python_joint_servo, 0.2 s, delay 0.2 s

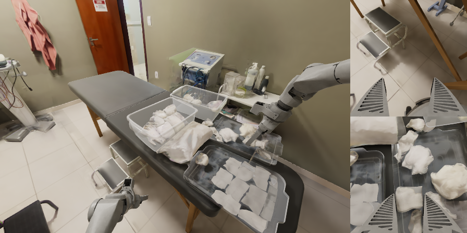R joints 66 -46 -154 -71 79 -31 41, 586 -392 106, 14 17 -98, 70 -71 -2, 69. L joints 68 -1 -1 -102 0 55 1, 429 233 -200, 48 1 -88, 2 -100 1, 119. Base. Camera 53 25 648, 81 -1 -59, 0 -100 2
right.servo_j([1.159, -0.801, -2.688, -1.238, 1.379, -0.536, 0.721])
right.gripper.move(0.069)
left.servo_j([1.187, -0.013, -0.015, -1.788, -0.009, 0.968, 0.010])
left.gripper.move(0.119)
base.move(0.000, 0.000, 0.000)

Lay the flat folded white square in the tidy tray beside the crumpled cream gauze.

right.servo_j([1.165, -0.795, -2.686, -1.290, 1.416, -0.543, 0.654])
right.gripper.move(0.065)
